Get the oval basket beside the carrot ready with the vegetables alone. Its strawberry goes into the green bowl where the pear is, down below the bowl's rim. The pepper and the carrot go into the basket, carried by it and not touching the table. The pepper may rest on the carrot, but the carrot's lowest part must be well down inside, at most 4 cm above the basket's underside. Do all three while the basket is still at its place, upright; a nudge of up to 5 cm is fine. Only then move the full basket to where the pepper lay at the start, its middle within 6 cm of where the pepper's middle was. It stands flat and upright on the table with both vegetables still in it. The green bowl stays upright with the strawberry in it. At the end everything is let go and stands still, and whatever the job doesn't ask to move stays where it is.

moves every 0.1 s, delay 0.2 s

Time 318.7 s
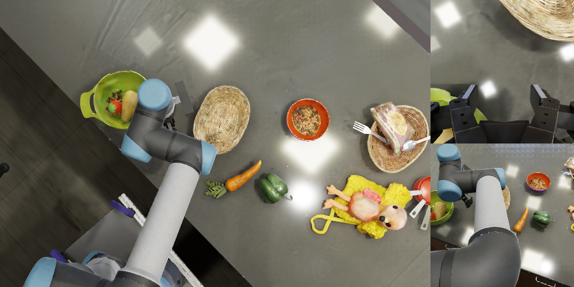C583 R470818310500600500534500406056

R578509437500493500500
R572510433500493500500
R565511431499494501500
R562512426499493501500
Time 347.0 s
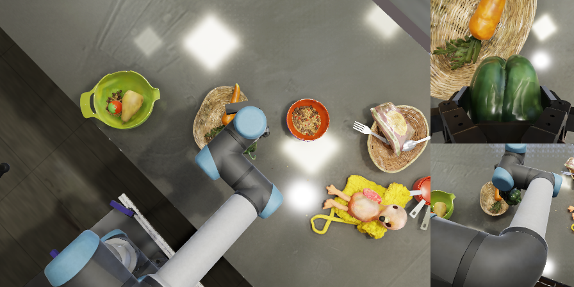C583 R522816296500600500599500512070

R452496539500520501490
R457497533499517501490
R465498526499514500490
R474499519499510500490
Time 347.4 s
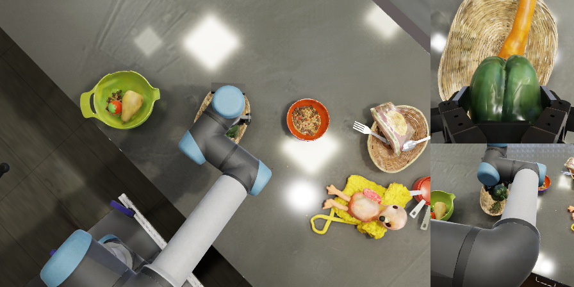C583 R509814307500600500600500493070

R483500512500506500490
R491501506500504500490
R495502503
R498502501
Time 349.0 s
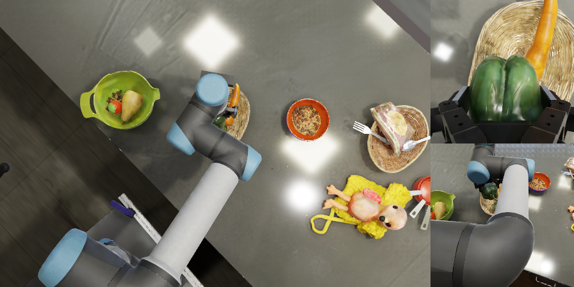C583 R501815313500600500598500482070

R500515499
R500515499
R500515499
R500514500
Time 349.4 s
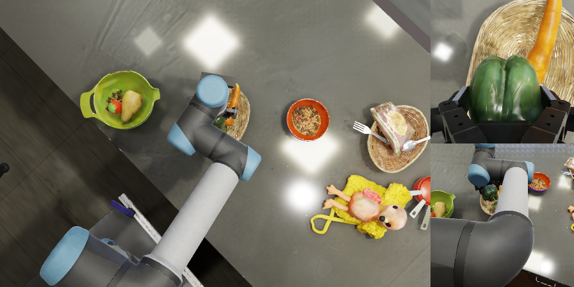C583 R501818313500600500598500482070

R500513500
R500512500
R500511499
R500510499
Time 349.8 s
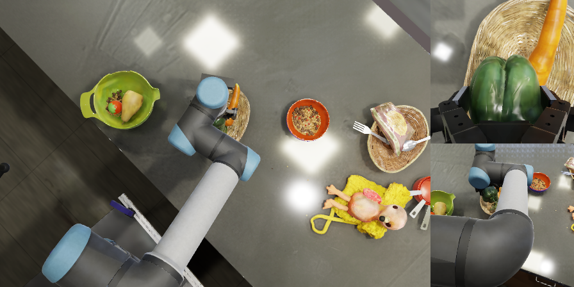C583 R501821313500600500598500482070

R500509499
R500509499
R500508499
R500506500
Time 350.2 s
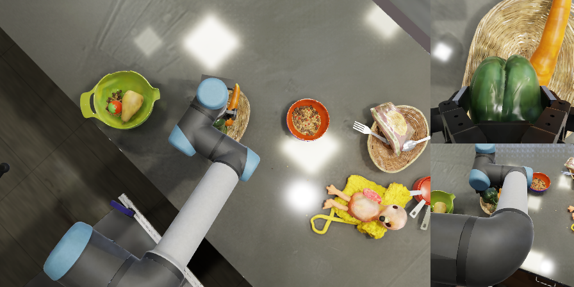C583 R501824313500600500598500482070

R500505500
R500505500
R500505499
R500505499
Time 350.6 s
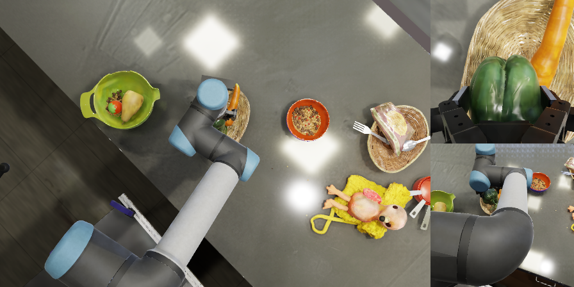C583 R501825313500600500598500482070

R500505499
R500505499
R500505500
R500505500
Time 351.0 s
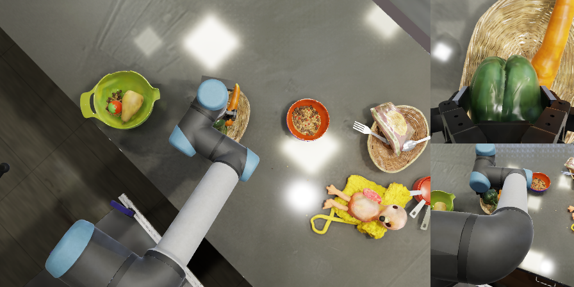C583 R501826313500600500598500482070

R500505500
R500504499
R500504499
R500504499
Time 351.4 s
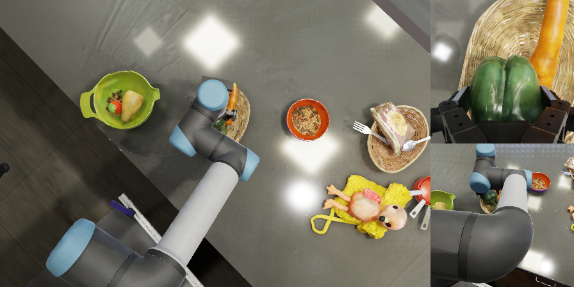C583 R501827313500600500598500482070

R500503499
R500503499
R500503500
R500502500
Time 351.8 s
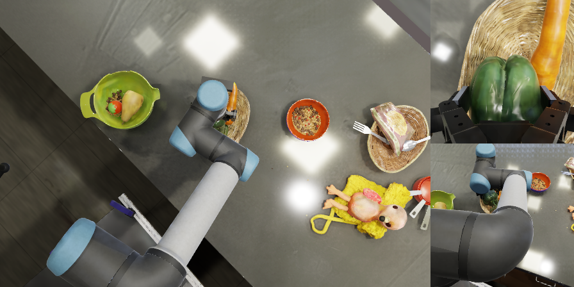C583 R501828313500600500598500482070

hold
hold
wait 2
R500500499500500500515
R500499499500500500515
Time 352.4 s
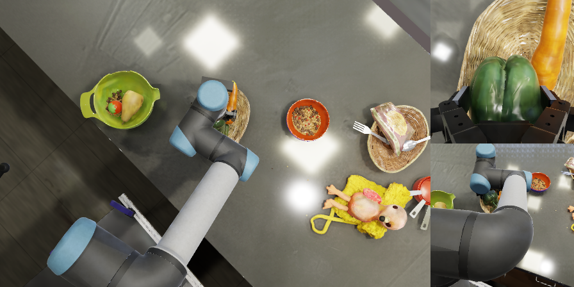C583 R501829313500600500598500482070

R500498499500500500515
R500497500500500500515
R500493500500500500515
R501488500
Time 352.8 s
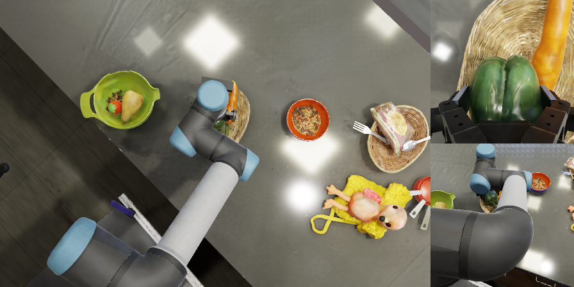C583 R501829313500600500598500482075

R501482500
R501477501
R501474501
R501472501
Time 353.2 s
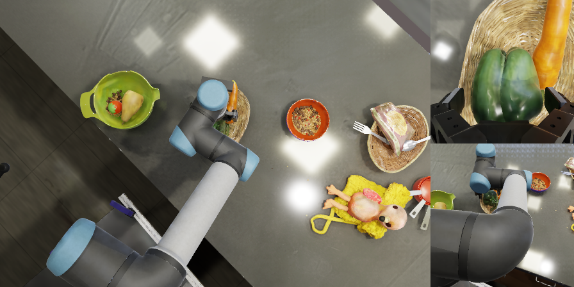C583 R501827313500600499598500482085

R501471501
R501471501
R501475501
R501478501
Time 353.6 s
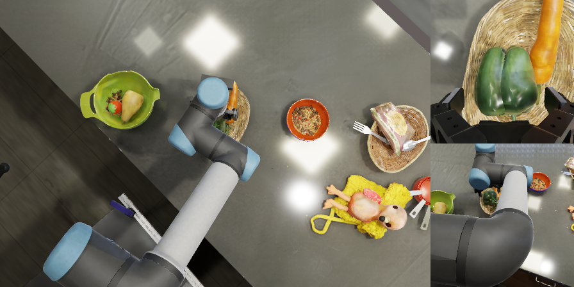C583 R501822313500600499598500482085

R501484501
R501488501
R501491501
R501493501
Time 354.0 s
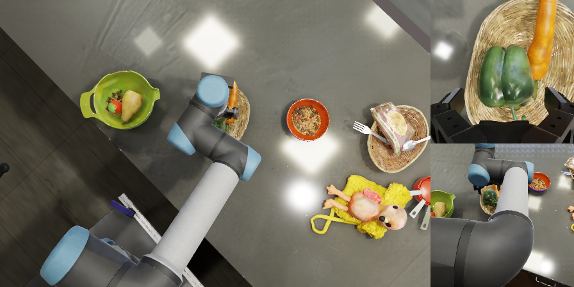C583 R501818313500600499598500482085

R501495501
R501497501
hold
hold
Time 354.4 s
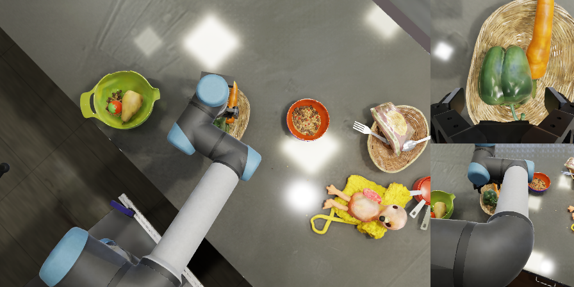C583 R501816313500600500598500482085

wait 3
R508504498500501503500
R527510494500503511500
R552517488502507520500
R574521481505511528500
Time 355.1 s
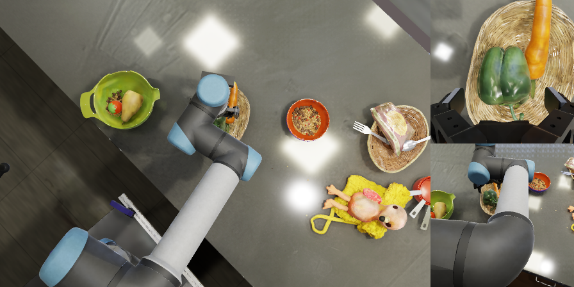C583 R502816313499600500598501482085

R585521477508514531500
R577517478508513527500
R556511484507510520500
R535507489504506512500
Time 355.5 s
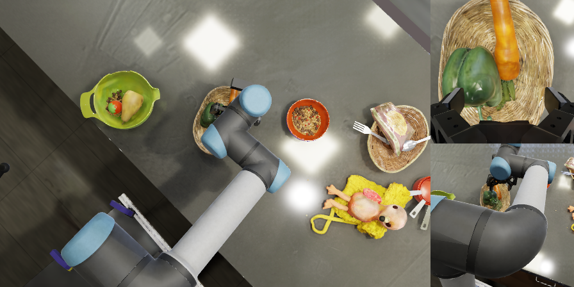C583 R517820310480598504595520475085

R518504494502504507500
R508503497501502503500
R503503499
R501503500
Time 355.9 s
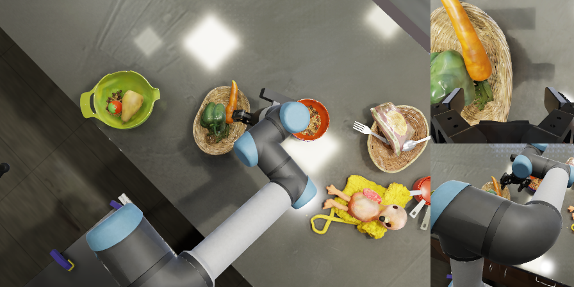C583 R528821306469594510590533470085

R500503500
R500502500
hold
hold
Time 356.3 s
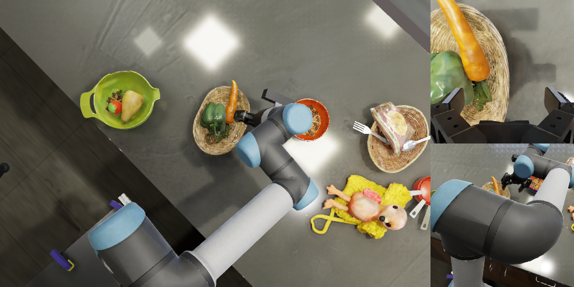C583 R529822306468594511589534470085

hold
hold
R497505500500500500460
R496510500500500500460
R495511501500500500460
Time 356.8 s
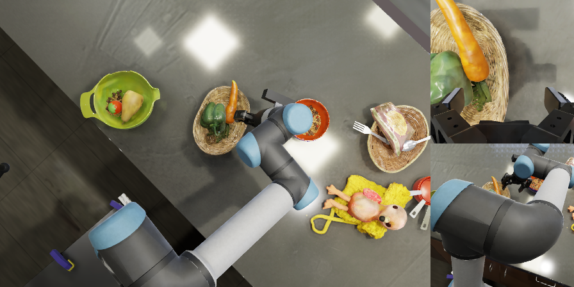C583 R529822306468594511589534470085

R494513501
R494514501500500500460
R494514501500500501465
R494514501500500501480
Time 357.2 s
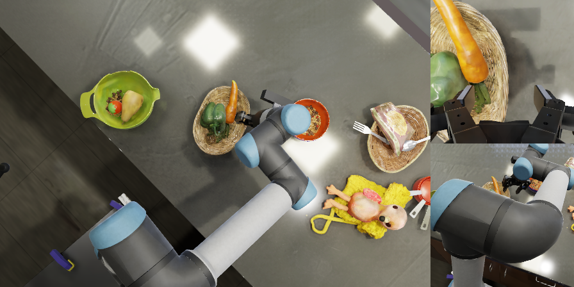C583 R528825306468594511589534470056

R494513502500500501484
R494513502500500500487
R494512502500500500495
R495509501
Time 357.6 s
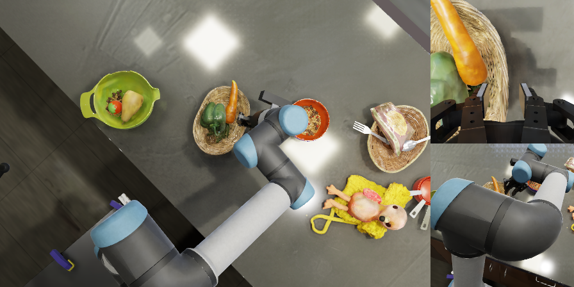C583 R527828306468594511589534470031

R496508501
R496507501
R496507501
R496507501
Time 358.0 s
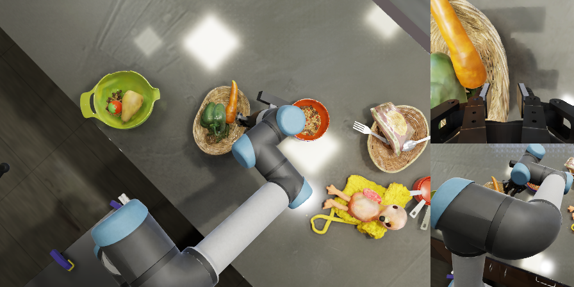C583 R526830307468594511589534470029

R496507501
R496507501
R497506501
R497505501
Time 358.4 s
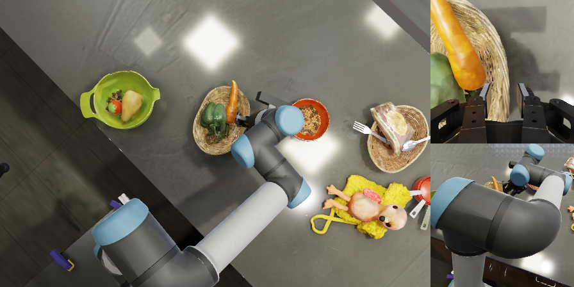C583 R525832307468594511589534470029

R497505501
R497504501
R497504501
R497504501
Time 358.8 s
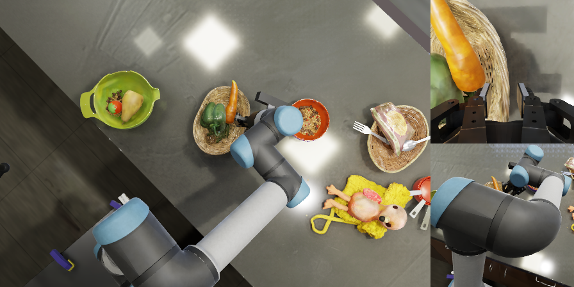C583 R525833307468594511589534470029

R497504501
R497504501
R497504501
R497504500
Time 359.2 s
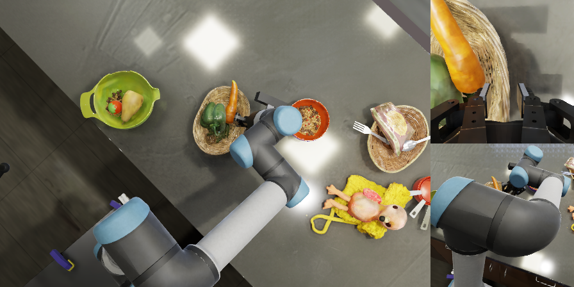C583 R525834307468594511589534470029

R497503500
R497503500
R498502500500500500471
R499500501500500500471
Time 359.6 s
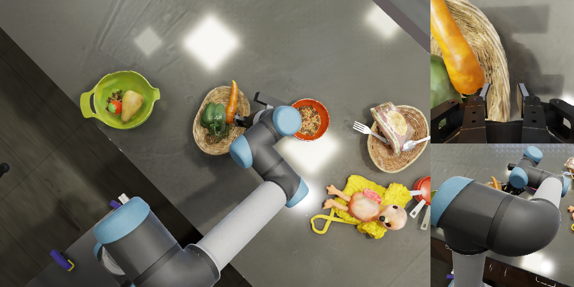C583 R524835307468594511589534470029

R499500501500500500471
hold
R499500500500500500479
R499500500500500500492
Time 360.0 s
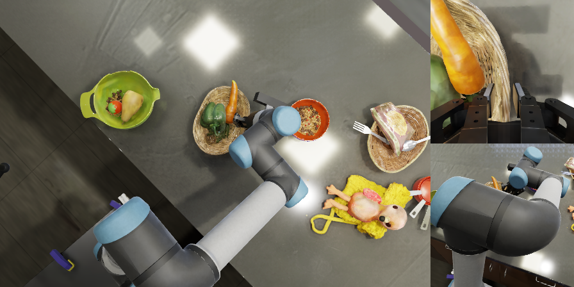C583 R524835307468594511589534470015

R499500500500500500493
R499500500500500500493
R499494500
R499488500
